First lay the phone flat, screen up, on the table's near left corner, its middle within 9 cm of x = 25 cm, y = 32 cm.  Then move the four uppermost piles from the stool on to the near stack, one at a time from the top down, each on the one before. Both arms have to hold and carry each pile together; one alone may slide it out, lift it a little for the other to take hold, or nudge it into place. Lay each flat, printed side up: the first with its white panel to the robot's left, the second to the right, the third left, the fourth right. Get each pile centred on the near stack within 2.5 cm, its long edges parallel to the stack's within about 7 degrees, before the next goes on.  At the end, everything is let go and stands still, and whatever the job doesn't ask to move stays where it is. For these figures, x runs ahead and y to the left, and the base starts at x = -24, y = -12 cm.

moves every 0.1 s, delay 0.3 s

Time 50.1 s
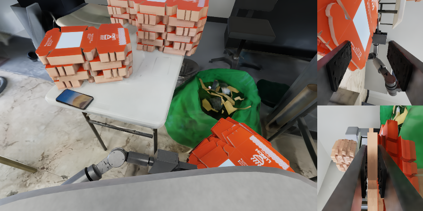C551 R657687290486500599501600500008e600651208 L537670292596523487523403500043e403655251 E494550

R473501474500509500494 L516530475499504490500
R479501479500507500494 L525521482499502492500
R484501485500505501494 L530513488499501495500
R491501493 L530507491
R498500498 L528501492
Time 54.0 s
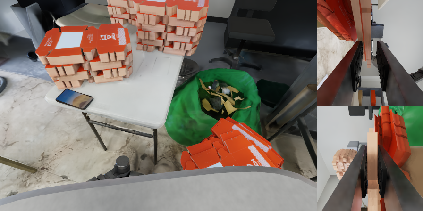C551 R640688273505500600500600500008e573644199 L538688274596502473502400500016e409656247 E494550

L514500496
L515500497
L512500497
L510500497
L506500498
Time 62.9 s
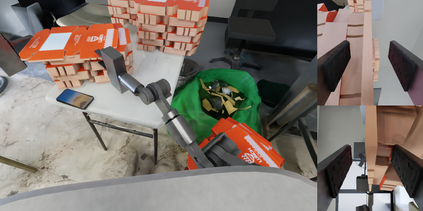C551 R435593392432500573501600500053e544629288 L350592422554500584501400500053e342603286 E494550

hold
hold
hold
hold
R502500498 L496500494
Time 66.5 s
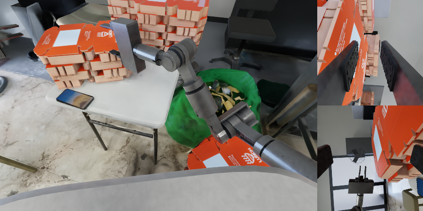C551 R451573391427514567510599490094e560618312 L351572408554514583508401511024e328597275 E494550

R554534491494494501500 L526527455500511499500
R556535489495493501500 L529529454500511498500
R557535488496494501500 L531531455500511498500
R556535487496495501500e548527474 L533532457501511498500
R556535485496496501500e545525469 L536532459501511497500e517534479
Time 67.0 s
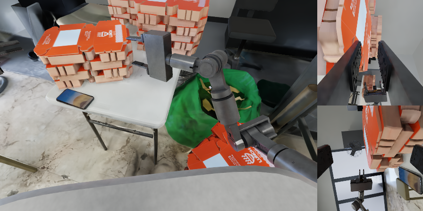C551 R476584385420518557510598484094e580630309 L362581387568512573508401510019e326607263 E494550

R556535484497497501500 L538533460500510497500e520534480
R556535483498498501500 L540534463501510497500
R556535481497498501500 L541534465501510497500
R555535479497498500500 L542533467500509497500
R555534479e538512453 L544534469501508497500
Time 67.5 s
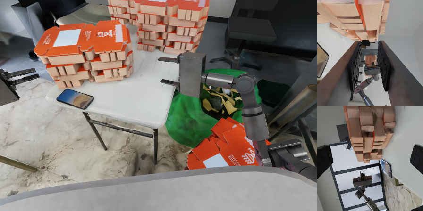C551 R506603377415519549510597479094e607643294 L381598364581508558506400506019e333624250 E494550

R555533478498501500500e534510448 L545534471501508497500
R554533476 L547534472501508497500
R554533474 L548534474501508497500
R554532473498502500500 L548535476501507497500
R553531472498503499500 L549534479501507498500
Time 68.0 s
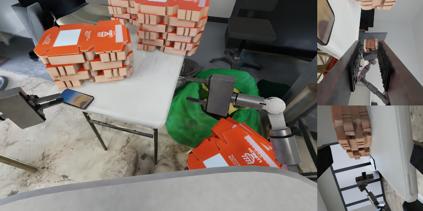C551 R535620366414520547510597477094e630649270 L405616348590502544501400503019e346638241 E494550

R553531470499503498500 L550534480501507498500
R553529469499504499500e516491440 L551534482501506498500e539519493
R552529468498505498500e510489442 L552534483500505498500e540517493
R551528467498505498500 L553533485501505498500
R551526466499505498500 L553534486501505498500
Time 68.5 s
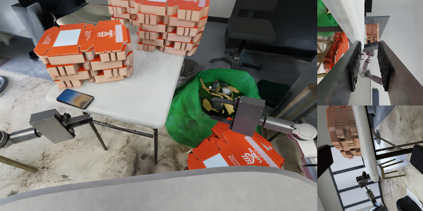C551 R565636351416522550511597476094e646646240 L432634336595498531498400500019e362649236 E494550

R551525465499506497500 L553533488500505499500
R551525463498507496500 L554533489500504499500
R550524462498507496500 L554533491501504499500
R550522462498507496500 L555532492500504499500
R549520461498507495500 L555531494500503500500
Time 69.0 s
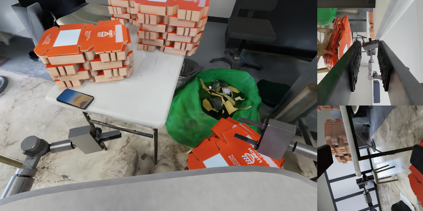C551 R593649334423526558513596474094e651637210 L461653328598495521495400499019e381655234 E494550

R549520460499508495500e484482460 L556531495500502501500
R548518460498509494500e480483463 L556531496500502501500
R547517459498509494500 L556531497500502501500
R545515461498508494500 L556530499499502502500
R542513463498508494500 L557529501
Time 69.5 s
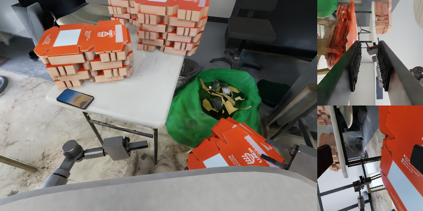C551 R620660314435534568518594470094e647625187 L490672324599496516496400499019e400657238 E494550

R531517472499506495500 L551525502500501502500
R520521480499504497500 L545521502499501502500e516490526
R510520490 L530515502e505493521
R503517497 L517508502499500501500
R500509500 L508502502
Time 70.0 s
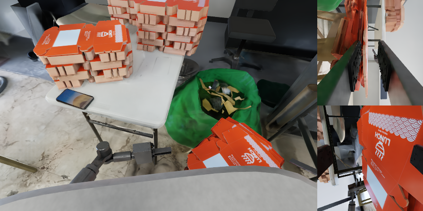C551 R642669296449542575524591465094e640618174 L519688324599499513499400499019e417654248 E494550

R499502500 L502500500
hold
hold
R500501500
R500502500
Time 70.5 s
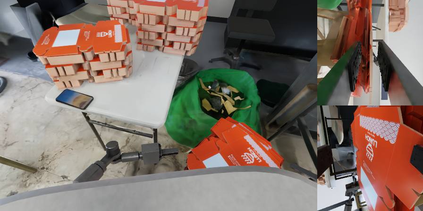C551 R644674294450543575524590465094e638619174 L526691325599501513500400500019e419652254 E494550

R500502500
R500503500
R500503500
R500502500
R500502500
R500503500
R500503500
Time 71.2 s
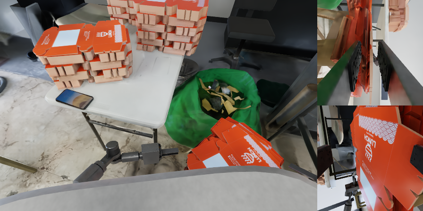C551 R644675294450543576524590465094e638620174 L526691325599501513500400500019e419652254 E494550

R500502500
R500502500
R500503500
R500503500
R500503500
